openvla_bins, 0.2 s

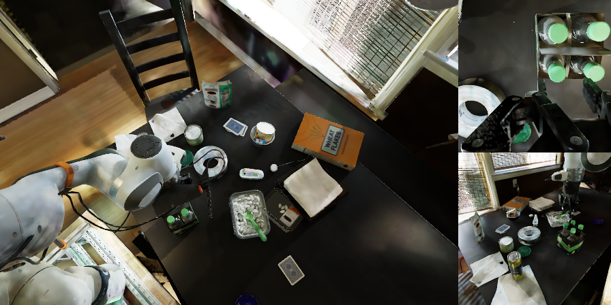R -185 145 865, 1 47 88, -90 40 -20, 46. Camera 1065, -1 -45 -89

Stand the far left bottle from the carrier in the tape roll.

128 130 132 128 128 128 134
